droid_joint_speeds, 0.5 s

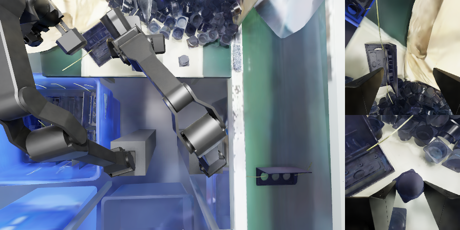R joints 35 123 91 -29 15 26, 443 105 58, 52 7 -85, 11 -99 -1, 37. L joints 15 114 113 -68 -7 -110, 438 302 190, 30 21 -93, 75 56 36, 75. Camera 163 6 643, 2 -4 -100, -1 -100 4

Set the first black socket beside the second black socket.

[-0.06, -0.24, -0.40, 0.25, -0.36, -0.64, 0.61, 0.00, 0.00, 0.00, 0.00, 0.00, 0.00, 0.12]
